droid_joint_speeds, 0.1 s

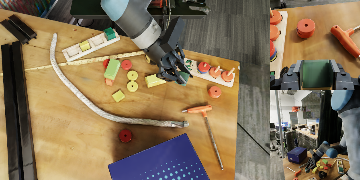R joints -205 -74 139 -153 -44 -92, 473 126 72, 28 66 -70, 92 -39 -1, 30. Camera 774 -14 559, -45 0 -89, -1 100 0

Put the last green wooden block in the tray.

[-0.51, -0.19, -0.38, 1.56, -0.40, -1.53, 1.00]
